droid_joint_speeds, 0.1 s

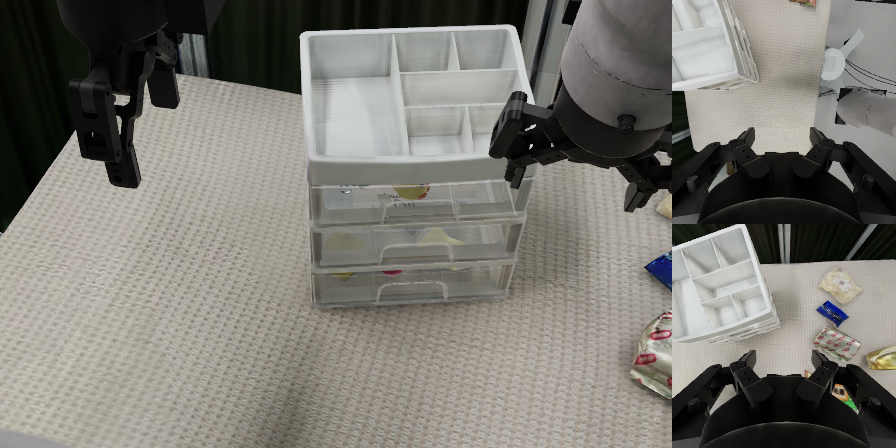R joints 100 -65 -68 -148 -73 108 29, 412 -69 251, 28 5 -96, 1 -100 -5, 85. L joints 1 -40 1 -153 -1 112 44, 328 257 309, -2 -2 -100, -100 -5 2, 85. Camera -130 0 769, 65 16 -74, 23 -97 0

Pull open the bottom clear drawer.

[0.55, -0.20, -0.36, 0.04, -0.40, -0.10, -0.07, 0.00, 0.00, 0.00, 0.00, 0.00, 0.00, 0.00, 0.00, 0.00]
